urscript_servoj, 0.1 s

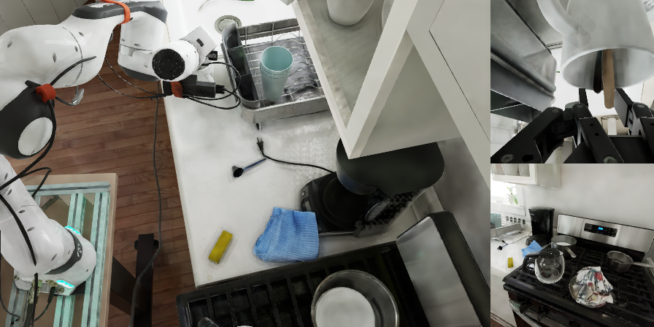R joints 39 7 16 -126 78 165 -96, 389 538 156, 14 71 -69, -98 18 -1, 34. Camera 473 -337 1136, 3 45 -89, 100 -6 0
servoj([0.6759, 0.1256, 0.2822, -2.2077, 1.3534, 2.8715, -1.6799])
rq_move(158)

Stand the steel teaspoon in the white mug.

servoj([0.6436, -0.0252, 0.2672, -2.2914, 1.2485, 2.7756, -1.5672])
rq_move(44)
